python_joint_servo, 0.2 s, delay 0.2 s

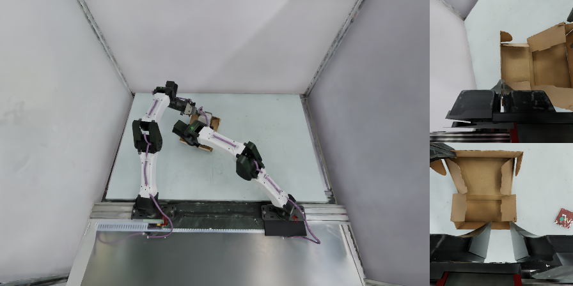R joints 57 140 136 -74 44 71, 349 72 121, 67 -24 -70, -32 -95 2, 47. L joints -8 138 128 -67 58 111, 503 114 142, 1 -86 -51, -81 29 -51, 1. Camera -179 2 985, 50 2 -87, 1 -100 -1
right.servo_j([1.001, 2.446, 2.369, -1.285, 0.765, 1.240])
right.gripper.move(0.047)
left.servo_j([-0.131, 2.409, 2.239, -1.172, 1.014, 1.931])
left.gripper.move(0.001)

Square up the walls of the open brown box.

right.servo_j([1.267, 2.430, 2.037, -0.945, 1.122, 1.348])
right.gripper.move(0.026)
left.servo_j([-0.107, 2.308, 2.112, -1.191, 1.029, 1.982])
left.gripper.move(0.000)
